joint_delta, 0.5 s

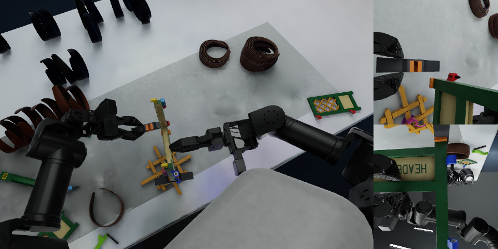R joints -14 -45 37 -88 68 -47 -28, 369 -31 170, 26 97 0, 0 0 100, 20. L joints -52 25 -56 -56 7 2 -72, 512 41 87, -12 -69 -71, -98 18 -1, 26. Camera 165 21 872, 34 -17 -93, -44 -90 0

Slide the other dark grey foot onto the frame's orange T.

R500500500500500500500480 L493464484514491501505474
